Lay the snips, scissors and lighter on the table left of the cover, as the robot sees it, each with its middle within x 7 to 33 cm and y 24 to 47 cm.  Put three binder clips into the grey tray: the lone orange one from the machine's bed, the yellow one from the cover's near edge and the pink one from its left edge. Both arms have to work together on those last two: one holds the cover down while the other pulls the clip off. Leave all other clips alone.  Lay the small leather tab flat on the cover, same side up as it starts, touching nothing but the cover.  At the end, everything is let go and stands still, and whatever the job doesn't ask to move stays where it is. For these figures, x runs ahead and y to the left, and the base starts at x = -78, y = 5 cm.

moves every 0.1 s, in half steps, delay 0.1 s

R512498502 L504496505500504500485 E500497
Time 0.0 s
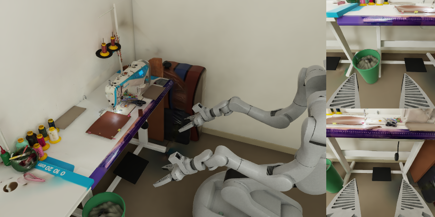C535 R530778599428563528536500593119e664722536 L490783490429565526536502593119e623723429 E500527

R522492506500502500500 L506490510500508500485
R531494507 L510486513500510500494
R531494507500504500500 L509486512503508501500
R533496506 L509488512503508501500
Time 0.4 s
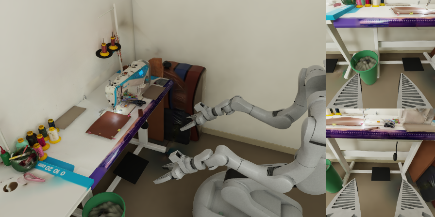C535 R533776600428563529537500593119e666723536 L491780492430565530540502592104e622723427 E500527

R533496506499504498500 L510488513500510500500
R533496508 L510486513500510500500
R522496506500504500500 L507490508500506500500
R522496506498504501490 L506490509500506500486
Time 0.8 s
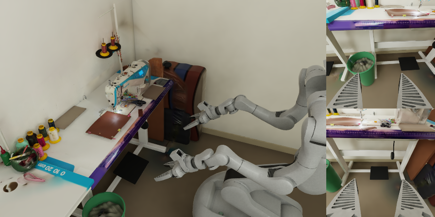C535 R539774601429563531539499592119e670724535 L493778495431564534545501589104e622722424 E500527

R526494507498504501490 L510490513502510499486
R530494505 L510486513503510501492
R531496503499502498500 L509486512501510502500
R530494505499504498500 L510488513500510500500
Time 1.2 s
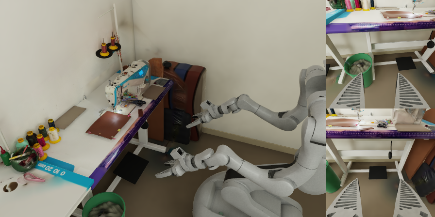C535 R543773603429563532541500591108e673724534 L494776497433564538550501586089e621721422 E500527

R531494507 L509486512500510500500
R531494507 L508484514503510501500
R523498504498502501500 L504488511501506502500
R523496504498504501500 L504488511501506502486
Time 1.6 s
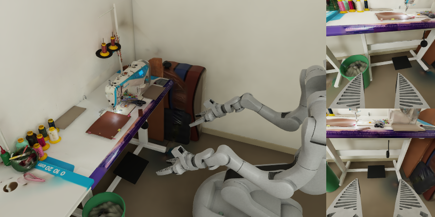C535 R549771604430563533543499590108e676725533 L496773499436563543556500583089e620720419 E500527

R525494503 L507486512500508500486
R530494505 L509484512502510499493
R532494505499504498500 L508484514503510501500
R532494505 L505484513501508502500
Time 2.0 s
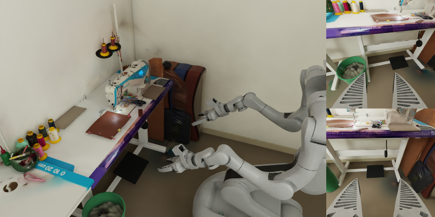C535 R554770605431563535544500590108e679725532 L497771501438563547560500580073e618719417 E500527

R531494507 L506482515501510502500
R532494509500504500500 L509482516501510502500
R521496504 L504486509501506502500
R523498504498502501493 L504486511502506499486
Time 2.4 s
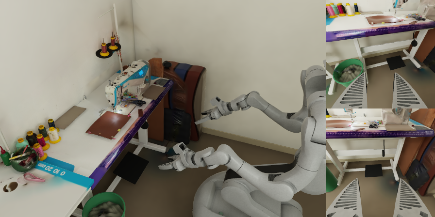C535 R559768606431563536546500589108e682725531 L499769504440562550565500576073e617718415 E500527

R528496506500504500493 L506484515502508499486
R529494503 L505482513501510502493
R530494505499504498500 L508484514501510502500
R533494508 L506482515501510502500
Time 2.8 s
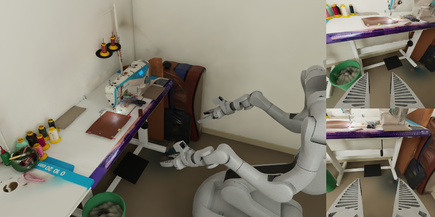C535 R564767607432563537548500588101e685725529 L500767506443562554569499573058e615717413 E500527

R531494507498504501500 L507480517503510501500
R530494505 L506478515503510501500
R522496500 L503484512501508502500
R522496502499502498500 L503484512501508502486
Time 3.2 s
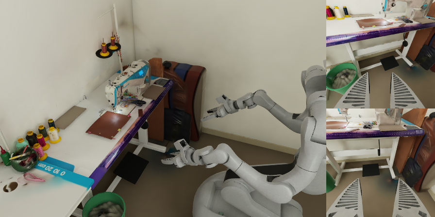C535 R569765609433563539550500587101e688725528 L502764508447561558573499568058e613716411 E500527

R525494503 L505482513501508502486
R529492508500504500500 L506482515501508502494
R530494505 L507480517503510501500
R529494503498504501500 L506480515503510501500
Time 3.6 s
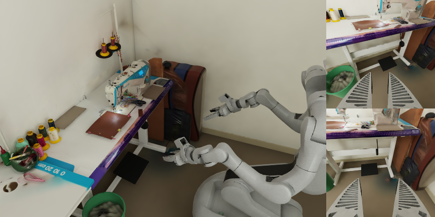C535 R574763610434563540552499586101e690725527 L503761510449561561577499564044e612714410 E500527

R529494503 L505482513501510502500
R529494503499502498500 L508484514501510502500
R522496502 L504488509501506502500
R520496503500502500493 L504488511501506502486
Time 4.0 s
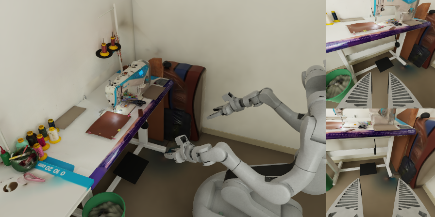C535 R579762611435564541553499585101e693724526 L504759513453560565580499559044e609712408 E500527

R526494505498504501493 L506484515503510501486
R530492505 L506480515503510501493
R529492503 L505482513501510502500
R529494503500502500500 L509484516501510502500
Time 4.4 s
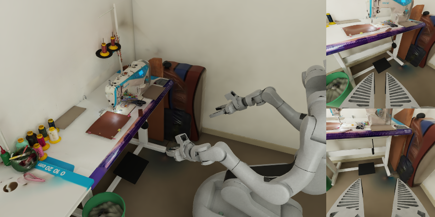C535 R584760613436564542555500584094e695724525 L506756515456559568584499555029e608711407 E500527

R529494503500504500500 L505482513501510502500
R529492503 L505484513503510501500
R521494504 L504488509503506501500
R520496503497502499500 L504488511500506500486
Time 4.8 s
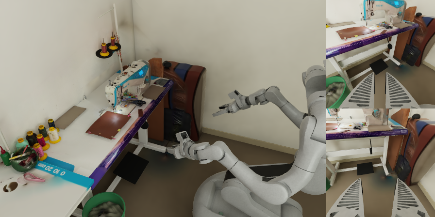C535 R590759614436563544556500583094e698723524 L507753517460558571587499549029e605709406 E500527

R525494503 L508486514500508500486
R527492504500504500500 L507484512501510502493
R529494503 L507486512503510501500
R531492507e522496500 L505484513503510501500
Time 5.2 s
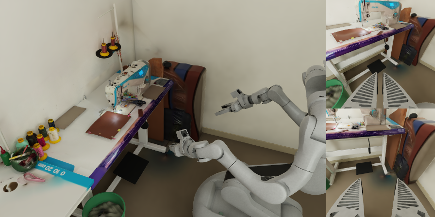C535 R594757615437564545558500582094e700723523 L509751520464558573590499544014e603707405 E500527

R528490506500504500500 L505482513500508500500
R531490507 L507482512501508502500
R523496504 L506488509501506502500
R520496501498502501492 L506488510500508500486
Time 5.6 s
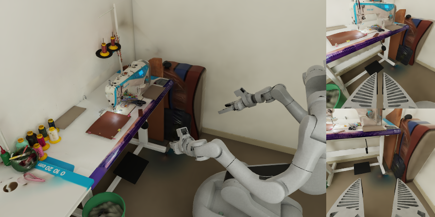C535 R600755617439564546560499580094e703722523 L510748522468557575592500540014e601705405 E500527

R524494501498502501492 L508486514502510499486
R529494503498502501500e520496503 L503482514503510501500
R529494503499504498500 L505482513501508502500
R532492509 L505482513501508502500
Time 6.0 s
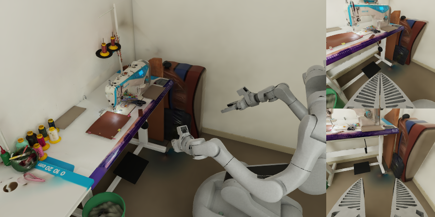C535 R604754617439564547561500579085e706721522 L512746524472557578594499534000e599703405 E500527

R531492507 L508482514503510501500
R529492503498502501500 L507482512503510501500
R520494501 L504488509501506502500
R520496501500502500500 L500494504
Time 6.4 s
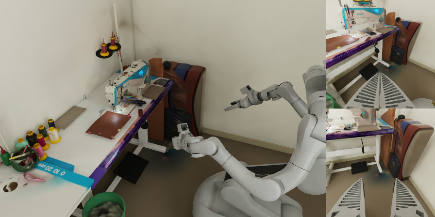C535 R610752619440564548563500578085e708720522 L513743527477556580596500528000e597702405 E500527

R524494501500504500500
R527492504e522494502
R527492504e525494507
R532490511502504499500
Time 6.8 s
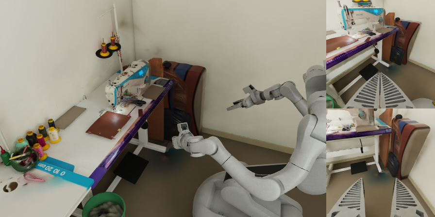C535 R615751620441564549564500577085e711719521 L513743527477556580596500528000e596701405 E500527

R528490506
R526490505498502501500e519494503
R518492502e516496509
R521494504501502497493
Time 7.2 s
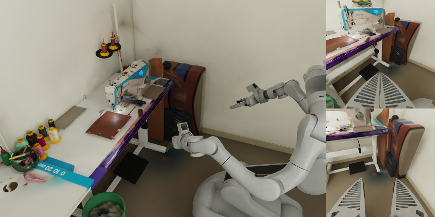C535 R620749621442564550566501576085e714718521 L513743527477556580596500528000e596701405 E500527

R526494505502504499493
R531492507
R531490507498504501500e524492506
R527490504e525492509
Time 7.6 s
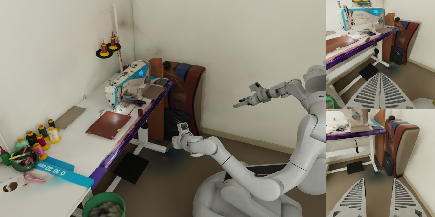C535 R625748622443564551567500574078e717717520 L513743527477556580596500528000e596701405 E500527

R531492507501504497500
R526492505
R520494503
R518496502e531486507
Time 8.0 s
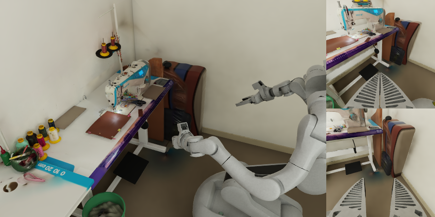C535 R630746624445564553569500573078e720716521 L513743527477556580596500528000e596701405 E500527

R518494502500502500500e535484507
R523496508
R519498505
R515496505500502500500
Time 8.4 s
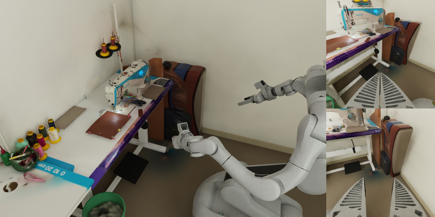C535 R634745624445565553570499572078e725713522 L513743527477556580596500528000e596701405 E500527

R513496501e532482509
R511494500e539478512
R518498508
R513498506
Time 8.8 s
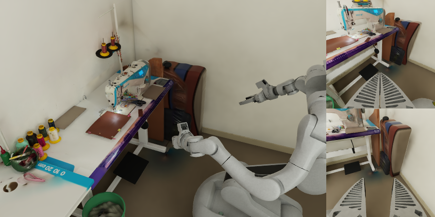C535 R636744625445564554570500571078e730711523 L513743527477556580596500528000e596701405 E500527

R512498502500502500500
R509498501e537476511
R509496501e545470516
R518500508
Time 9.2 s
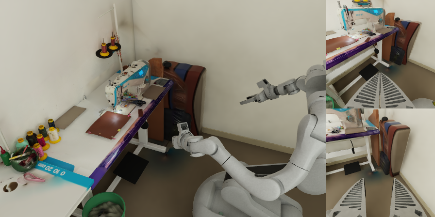C535 R637743625445564554570500571078e734709523 L513743527477556580596500528000e596701405 E500527

R515500505499502498500
R510498503
R510498503e532474509
R510496503e540466510
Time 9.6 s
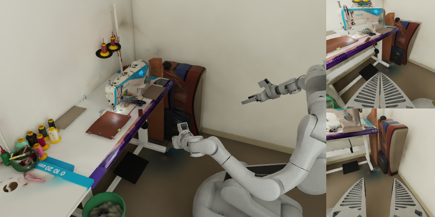C535 R640743626446565554571500570078e737706525 L513743527477556580596500528000e596701405 E500527

R512500504
R507500501
Re508492499
hold
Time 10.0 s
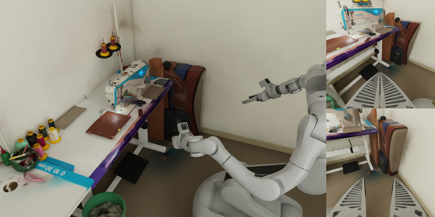C535 R641743626446565554571500570078e742703526 L513743527477556580596500528000e596701405 E500527

hold
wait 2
B505499504
B510498508
B515498511
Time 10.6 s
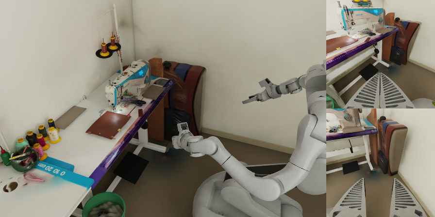C535 R641743626446565554571500570078e742702527 L513743527477556580596500528000e596701405 E500527

B519497512
B522496512
B522495512
B523495512
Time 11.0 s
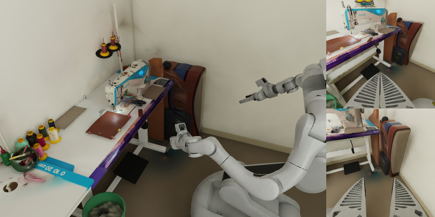C535 R635743628445565553569500572078e738702530 L509743526475556579595500530000e595701405 E500527

B522495513
B522495513
B522495513
B522495513
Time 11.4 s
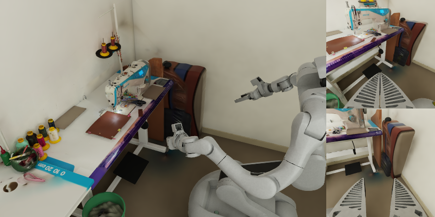C535 R627743630444565552568500574078e733702535 L504743525473556579595500532000e593701407 E500527

B522495513
B523494513
B523494512
B523494512
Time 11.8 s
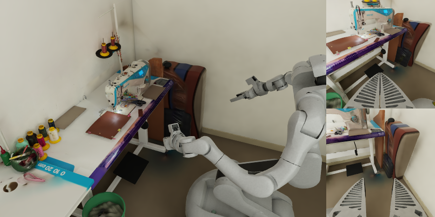C535 R620743632443565550566500575078e728702540 L500743524471556578594500535000e591701409 E500527

B522494512
B522495513
B522495513
B522495513
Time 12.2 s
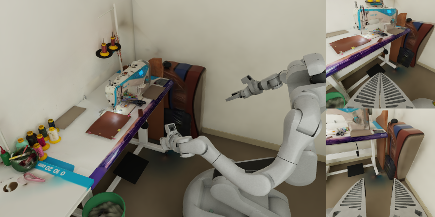C535 R612743635442565549564500577078e723702545 L495743524469556577593500537000e589701410 E500527

B522495512
B522494512
B522494512
B522494513
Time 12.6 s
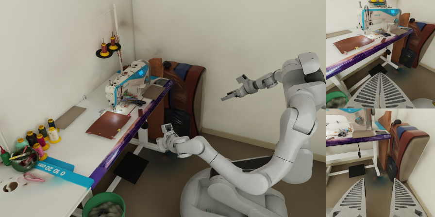C535 R605743636440565547562500578078e718702550 L490743523467556576592500539000e587701412 E500527

B522494513
B522495513
B522495513
B522495513
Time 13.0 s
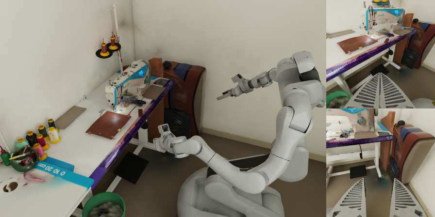C535 R597743638439565546560500580078e712702555 L485743522466556576591500541000e585701413 E500527

B522495512
B522494512
B522494512
B522494513
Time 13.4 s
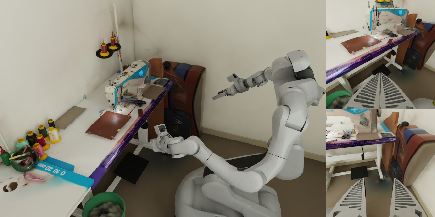C535 R590743640438565544558500581078e706702559 L481743521464556575590500543000e583701414 E500527

B522494513
B522495513
B522495513
B522495513
